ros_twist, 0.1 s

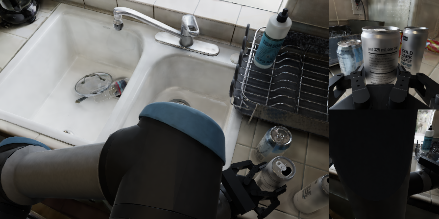R 357 -522 91, 71 -68 -18, -69 -72 0, 53. Camera 65 -348 758, 49 18 -85, 34 -94 0

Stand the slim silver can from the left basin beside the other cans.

twist: {linear: {x: 0.000, y: 0.000, z: 0.000}, angular: {x: 0.00, y: 0.00, z: 0.00}}
gripper: {position: 0.053}
